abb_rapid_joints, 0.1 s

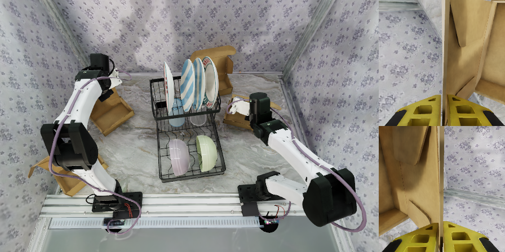R joints 13 62 38 -8 27 -72, 342 -302 194, 84 -27 -47, 44 -17 88, 2. L joints -2 100 90 -47 -29 55, 436 381 214, 47 48 -74, -54 -50 -67, 2. Camera -141 9 852, 50 -3 -86, -6 -100 -1
T_ROB_R: MoveAbsJ [13.2,61.8,38.0,-7.7,26.9,-72.4], vmax, fine, tool0;
T_ROB_R: g_MoveTo 1.7;
T_ROB_L: MoveAbsJ [-2.1,99.8,90.1,-47.5,-28.5,54.7], vmax, fine, tool0;
T_ROB_L: g_MoveTo 1.8;

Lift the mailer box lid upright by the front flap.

T_ROB_R: MoveAbsJ [11.2,64.4,55.0,-30.9,20.9,-72.2], vmax, fine, tool0;
T_ROB_R: g_MoveTo 0.0;
T_ROB_L: MoveAbsJ [-0.1,101.3,89.9,-44.9,-25.8,56.7], vmax, fine, tool0;
T_ROB_L: g_MoveTo 0.0;
